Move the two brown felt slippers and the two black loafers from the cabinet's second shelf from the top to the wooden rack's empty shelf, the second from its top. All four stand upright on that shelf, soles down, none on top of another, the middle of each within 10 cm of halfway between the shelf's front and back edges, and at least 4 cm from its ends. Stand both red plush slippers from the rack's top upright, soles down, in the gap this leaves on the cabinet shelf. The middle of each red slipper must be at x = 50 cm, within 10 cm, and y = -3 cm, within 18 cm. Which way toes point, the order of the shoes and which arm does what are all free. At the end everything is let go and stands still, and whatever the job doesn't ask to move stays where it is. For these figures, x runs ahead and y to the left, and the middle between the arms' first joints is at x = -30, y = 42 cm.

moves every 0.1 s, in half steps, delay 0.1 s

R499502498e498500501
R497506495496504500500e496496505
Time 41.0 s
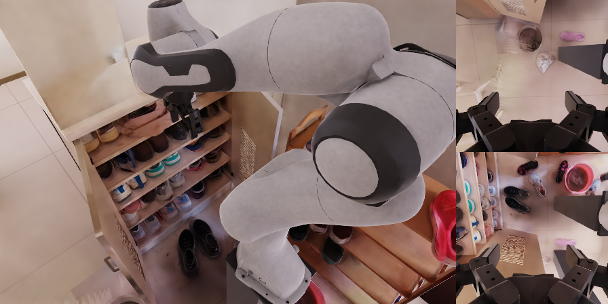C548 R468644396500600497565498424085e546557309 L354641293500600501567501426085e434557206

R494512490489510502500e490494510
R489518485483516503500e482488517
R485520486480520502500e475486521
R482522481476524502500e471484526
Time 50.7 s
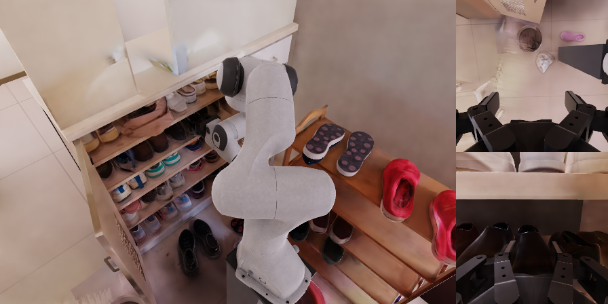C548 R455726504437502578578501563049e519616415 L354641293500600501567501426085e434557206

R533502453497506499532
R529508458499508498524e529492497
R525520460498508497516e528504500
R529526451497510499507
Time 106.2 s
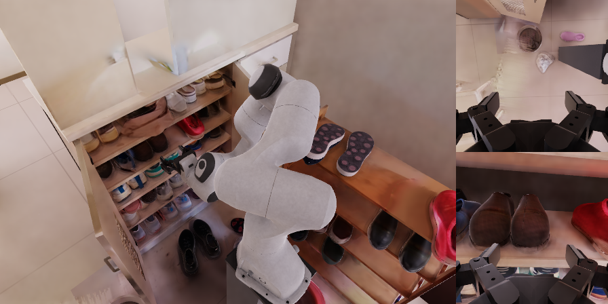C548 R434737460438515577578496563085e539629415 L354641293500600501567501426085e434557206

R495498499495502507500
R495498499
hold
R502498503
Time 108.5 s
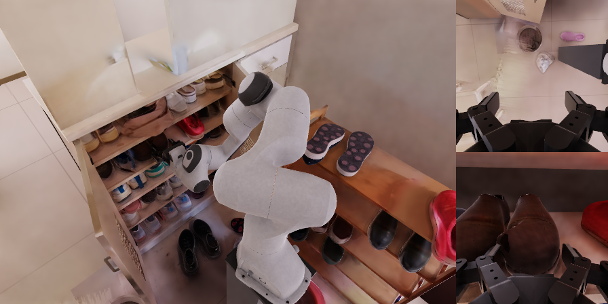C548 R422740473439514578579500561075e531636416 L354641293500600501567501426085e434557206

R513498515500490500500
R518498519500488500500
R514496517500490500500
R507498508498492501500e488480503
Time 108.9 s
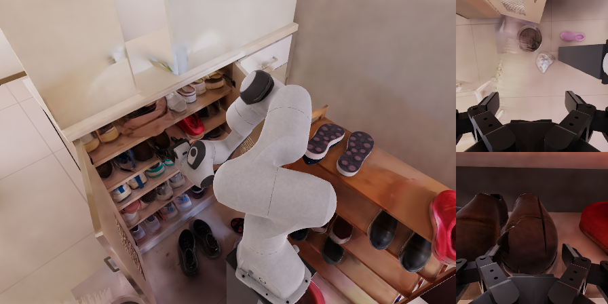C548 R425739476435514575576500566075e532635416 L354641293500600501567501426085e434557206

R507500508498492501500e485480502
R505498509500492500500
R505498509500492500500
R507500508500492500500
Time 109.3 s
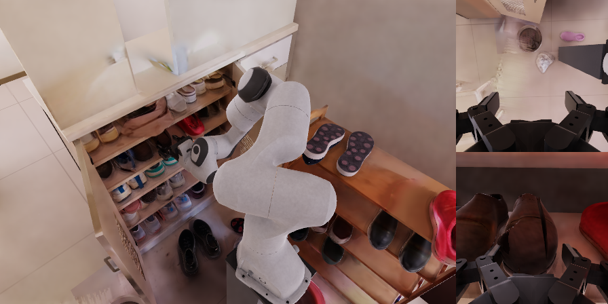C548 R426739478431515571572500569075e531632416 L354641293500600501567501426085e434557206

R506498506
R502496503
R496498498
hold
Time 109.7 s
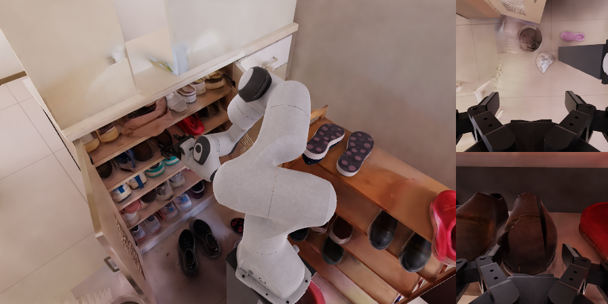C548 R428740479430515569570500571075e531631416 L354641293500600501567501426085e434557206

hold
hold
hold
R496500500500500500508
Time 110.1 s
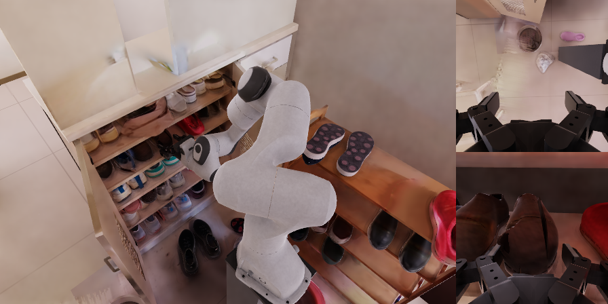C548 R427739479429515569570500571075e531631416 L354641293500600501567501426085e434557206

R490500499500500500508
R483500503500500500507
R482498508
R480498514
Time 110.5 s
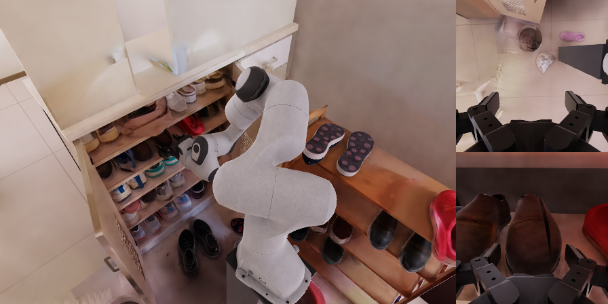C548 R425739479429514569570500571084e529631416 L354641293500600501567501426085e434557206

R480500514
R481500516
R481500516
R489502509496500498496
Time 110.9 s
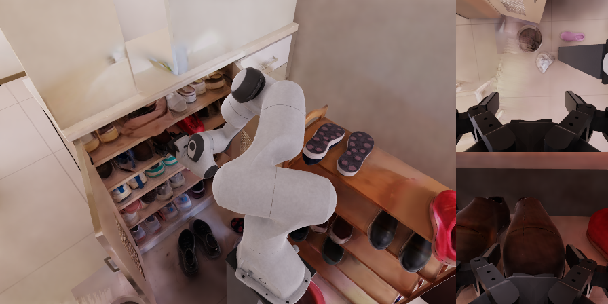C548 R421738482429514569570500571084e526632417 L354641293500600501567501426085e434557206

R497502499494500494500
R504502495491500492490e491476501
R503500494490500490493e491472501
R501500495490500490489
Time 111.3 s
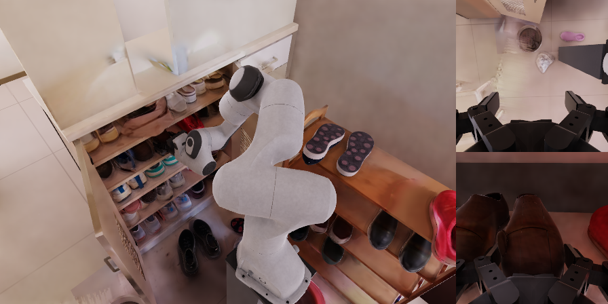C548 R421739482430521569570500571076e525630417 L354641293500600501567501426085e434557206

R501502495490500490494
R504502495492500491490
R504500495493500492495
R502502496497500495488
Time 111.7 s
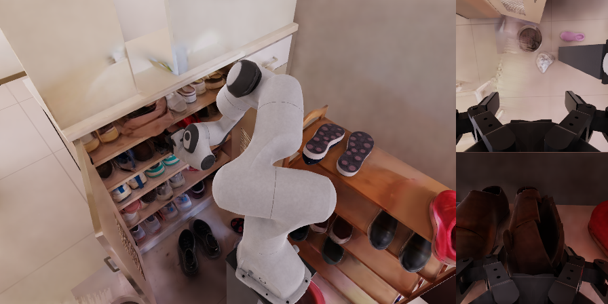C548 R421739482432529567570501571064e523625417 L354641293500600501567501426085e434557206

R502504496498500497492
R502504496499500498484e514510501
R502504496499500498484e516512500
R511492487501500502484
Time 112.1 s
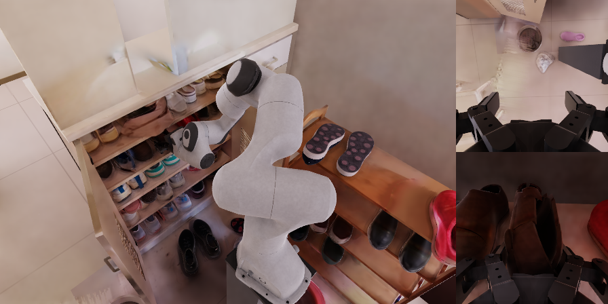C548 R421738482433531567570500571061e524624416 L354641293500600501567501426085e434557206

R520478479504498502490
R522474478505500504490
R517474486
R503486494
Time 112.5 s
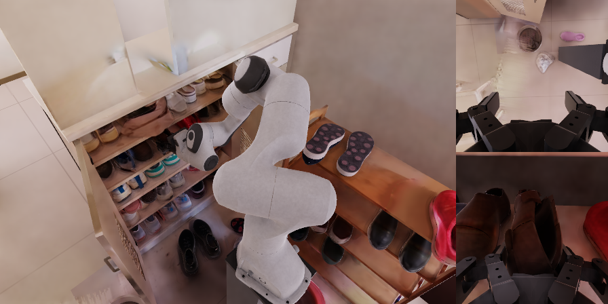C548 R425736478432529567570500571061e528623416 L354641293500600501567501426085e434557206

R496492498
R498494504
R499494503
R499496503
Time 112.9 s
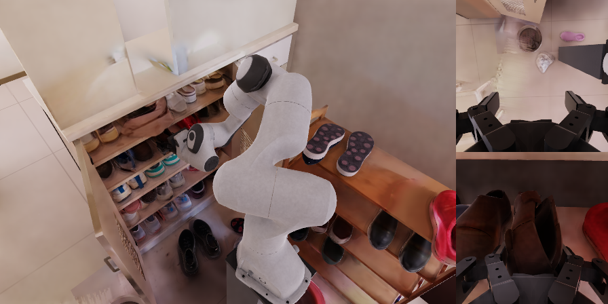C548 R425735478432529567570500571061e529622416 L354641293500600501567501426085e434557206

R498496501
R498496501
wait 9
R525496483502502503490
R550492466505506504490
